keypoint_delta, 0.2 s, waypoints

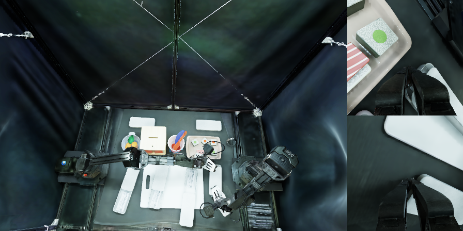R 247 1212 61, -24 96 16, -43 -25 87, 0. L 270 1216 264, 71 67 19, 62 -49 -61, 0. Camera 1234, 2 90 43, 100 -2 0

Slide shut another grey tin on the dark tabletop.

R504503511502500503502500503 L501498498500502501499502501
